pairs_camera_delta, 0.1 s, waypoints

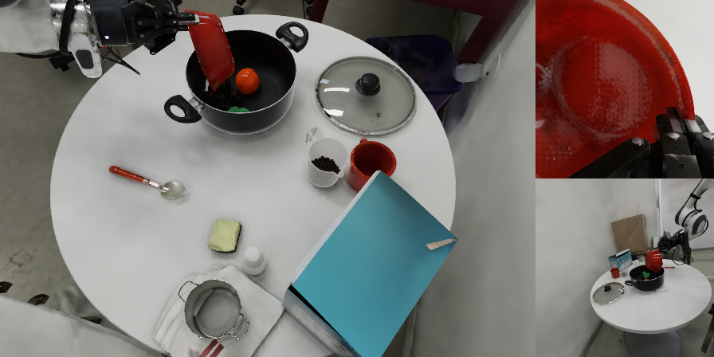R -137 -284 623, 95 -14 27, 17 -49 -86, 4. Camera 674, 0 -46 -89

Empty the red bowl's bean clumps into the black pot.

position x=+0 y=-4 z=+10 rotation rx=-0.3 ry=-1.0 rz=-0.9 grip=-4
